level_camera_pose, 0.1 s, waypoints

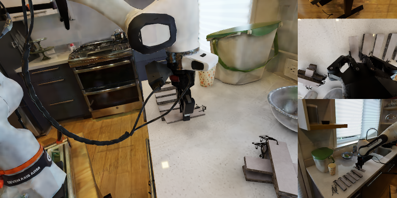R 66 324 436, -2 100 1, -7 -1 100, 36. Camera 369, -8 49 87, 99 17 0
R517581359498600501493499600036

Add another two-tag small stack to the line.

R514585359500600500497500600000
